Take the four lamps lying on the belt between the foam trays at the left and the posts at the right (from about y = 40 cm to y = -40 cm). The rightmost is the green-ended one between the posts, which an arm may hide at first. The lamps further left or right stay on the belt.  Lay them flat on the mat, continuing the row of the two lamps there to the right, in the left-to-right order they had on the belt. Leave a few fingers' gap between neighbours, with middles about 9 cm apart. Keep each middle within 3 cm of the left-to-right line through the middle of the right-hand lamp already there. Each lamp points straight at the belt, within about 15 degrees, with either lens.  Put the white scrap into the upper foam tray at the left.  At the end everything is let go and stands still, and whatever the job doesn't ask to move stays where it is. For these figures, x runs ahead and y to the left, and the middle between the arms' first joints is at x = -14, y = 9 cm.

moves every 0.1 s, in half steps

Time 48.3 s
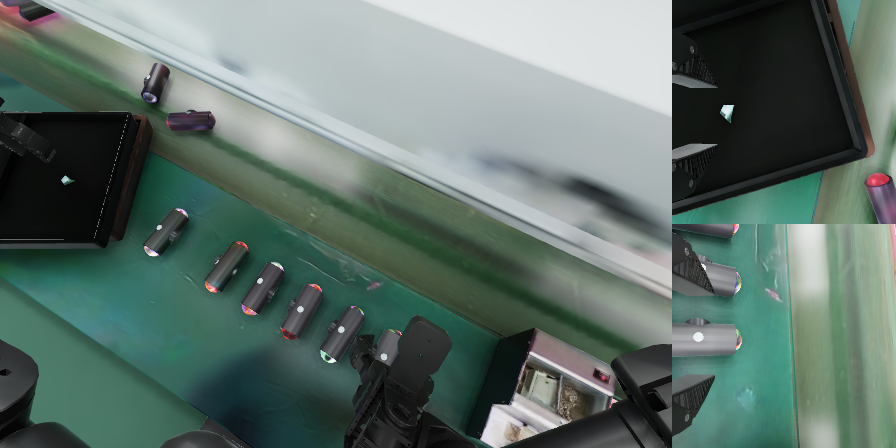C565 R524663268516588545586510451075e581571239 L357650359504600504595497470054e364571282

done
